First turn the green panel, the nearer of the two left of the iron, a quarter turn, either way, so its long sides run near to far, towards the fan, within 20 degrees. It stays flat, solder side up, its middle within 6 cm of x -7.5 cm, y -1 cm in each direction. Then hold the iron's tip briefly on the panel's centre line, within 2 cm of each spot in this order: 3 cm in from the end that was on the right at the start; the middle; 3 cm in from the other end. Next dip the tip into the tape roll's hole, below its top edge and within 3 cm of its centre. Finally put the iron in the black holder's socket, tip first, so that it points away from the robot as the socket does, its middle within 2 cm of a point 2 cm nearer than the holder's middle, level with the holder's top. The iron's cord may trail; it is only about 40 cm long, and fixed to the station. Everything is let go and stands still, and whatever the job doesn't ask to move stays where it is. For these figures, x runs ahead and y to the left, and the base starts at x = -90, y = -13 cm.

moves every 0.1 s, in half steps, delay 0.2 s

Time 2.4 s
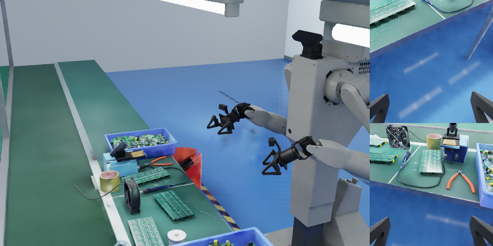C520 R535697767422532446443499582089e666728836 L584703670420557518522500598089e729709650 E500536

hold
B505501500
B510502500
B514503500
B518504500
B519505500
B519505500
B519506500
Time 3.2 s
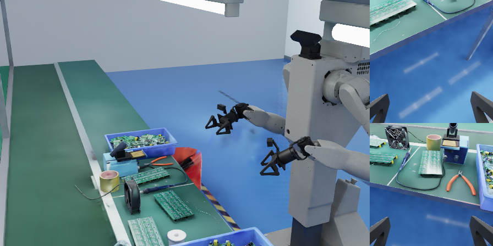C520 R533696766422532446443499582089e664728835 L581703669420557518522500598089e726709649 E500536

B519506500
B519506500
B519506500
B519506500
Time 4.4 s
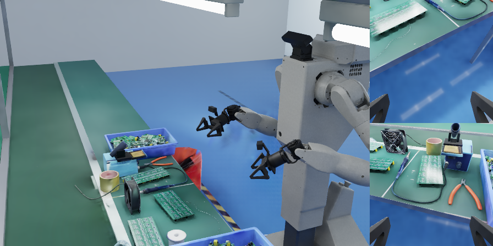C520 R521696758422532446443499582089e652728827 L569703661420557518522500598089e714709640 E500536

B519506500
B519506500
B519505500
B519505500
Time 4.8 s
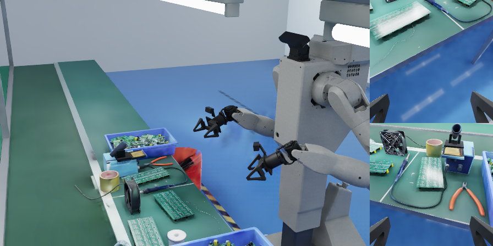C520 R517696755422532446443499582089e648728824 L565703658420557518522500598089e711709638 E500536

B519505500
B519506500
B519506500
B519506500
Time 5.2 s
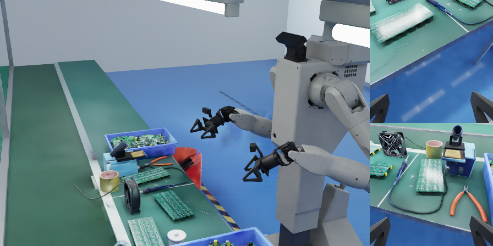C520 R513696753422532446443499582089e644728822 L562703655420557518522500598089e707709635 E500536

B519506500
B519506500
B519506500
B519505500
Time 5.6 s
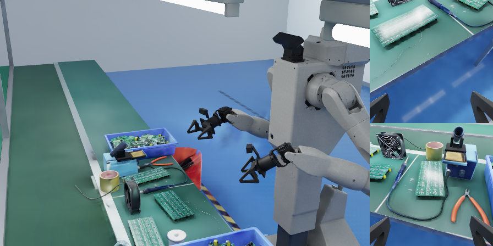C520 R509696749422532446443499582089e640728818 L557703652420557518522500598089e703709632 E500536

B519505500
B519505500
B519506500
B519506500
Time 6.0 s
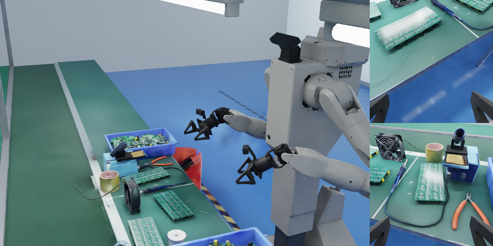C520 R505696747422532446443499582089e636728816 L553703650420557518522500598089e699709629 E500536

B519506500
B519506500
B519505500
B519505500
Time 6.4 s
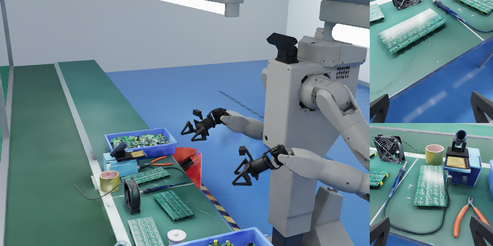C520 R501696744422532446443499582089e632728813 L549703647420557518522500598089e695709627 E500536

B519505500
B519506500
B519506500
B519506500
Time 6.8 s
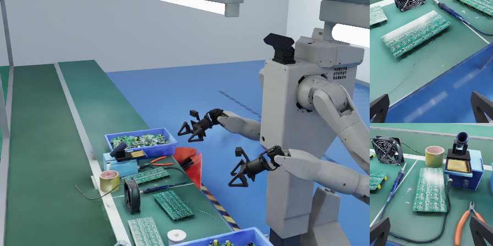C520 R497696741422532446443499582089e628728810 L545703644420557518522500598089e691709624 E500536

B519506500
B519506500
B519506500
B519506500
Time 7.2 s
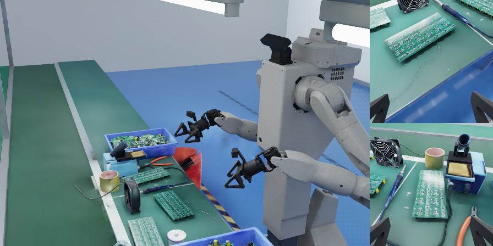C520 R493696738422532446443499582089e624728807 L541703641420557518522500598089e687709621 E500536

B519505500
B519505500
B519505500
B519506500
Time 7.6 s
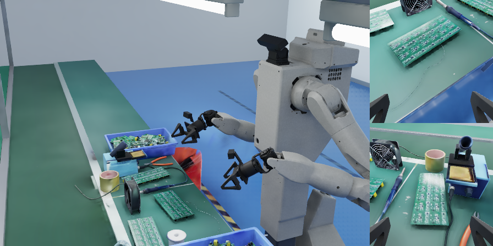C520 R489696736422532446443499582089e620728805 L537703638420557518522500598089e683709618 E500536

B519506500
B519506500
B519506500
B519506500
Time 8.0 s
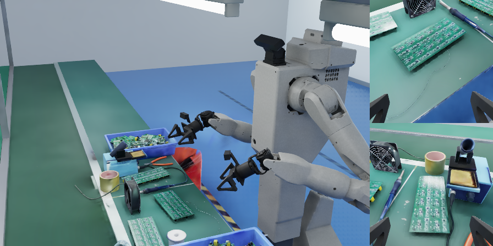C520 R485696733422532446443499582089e616728802 L533703636420557518522500598089e679709616 E500536

B519506500
B519505500
B519505500
B519505500
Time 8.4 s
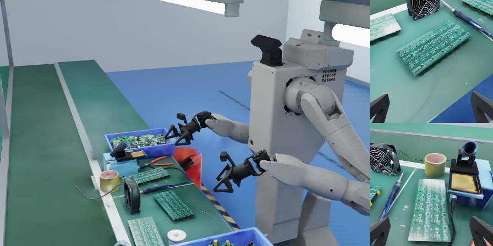C520 R481696730422532446443499582089e612728799 L529703633420557518522500598089e675709613 E500536

B519506500
B514505500
B509504500
B505503500
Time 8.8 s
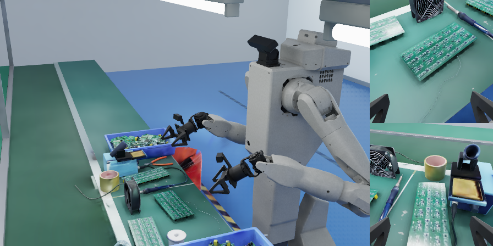C520 R477696728422532446443499582089e608728797 L526703631420557518522500598089e671709610 E500536

hold
hold
hold
hold
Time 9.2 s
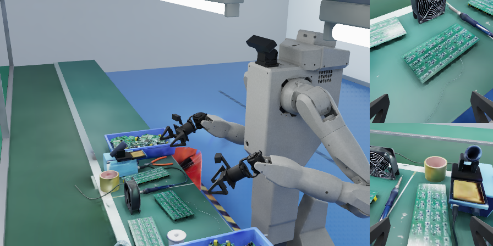C520 R476696726422532446443499582089e607728795 L524703629420557518522500598089e669709609 E500536

R502502494503500499460 L494502498499502497460
R505506487503500497460 L490504498498506495460
R509508473507498494460 L479504498496514490460e468444409
R511510463510496491460 L473508493493518484460e451416376
R513510451512494487462e458504502 L462508487487526479463e427394356
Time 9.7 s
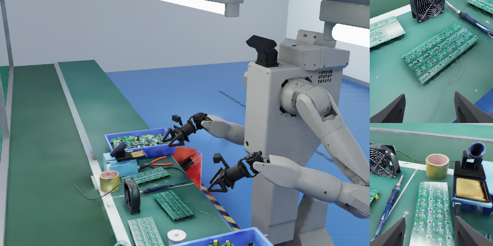C520 R476697725423534446443500582054e607728795 L524704630421558519523500597054e668709608 E500536

R515510448512494487478e401474596 L454506481483530478479e405382356
R516510446514492486500 L446508480483534474500e388368357
R516520446521492485500e323430659 L442512478482540469500e370352357
R523530432525490480500e293416649 L435516474480544464500e350334359
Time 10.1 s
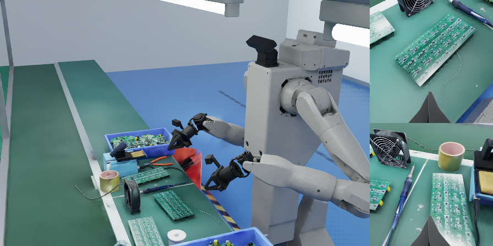C520 R480701716428545447441501581000e598728797 L519706631430567526535501593000e659697589 E500536

R530536421528490475500e275410622 L429520467478548459500e330316360
R530542421533490472500e267408595 L422524459476554453500e309302364
R530550421538490470500e265408564 L415526450472560447500e289288371
R529550423540490471500e270410534 L409530443468564441500e268280380
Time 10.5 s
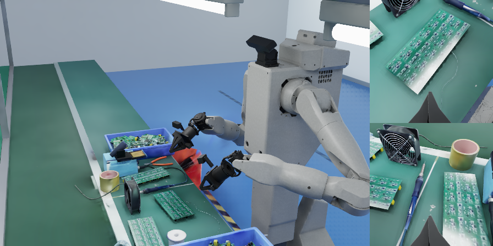C520 R483701707433550446438501578000e581723810 L514708633437571532546501589000e649690580 E500536

R526550424541490469500e295426501 L400534433464570436500e248276391
R527554423538488470500e324420482 L393536424460576430500e230258405
R522544442537492474500e371418478 L401532414460570434500e248252415
R521542437536492476500e392414467 L393536407455576430500e229236429
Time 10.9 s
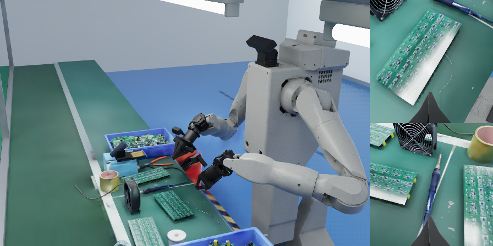C520 R486704697440560447434502575000e562717814 L511709637444574537554499584000e641686576 E500536

R511530457528496483500e433424468 L402540402455570434500e245244437
R499516476518498492500e462450478 L410552398457564437500e264266443
R492492493505502498500 L421564397457558441500e284292447
R490484503 L431570394460552445500e302312451
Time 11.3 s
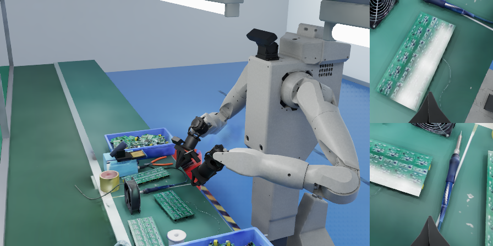C520 R490712688452576456431498572000e547706810 L506705639454579541564497577000e630673573 E500536

R500496500 L438566393460546449500e322322455
R512508477507498492500 L429562389457552446500e299308469
R518518456509492489500 L418554384454558442500e278296487
R501494487504500495500 L440540389462542456500e335322480
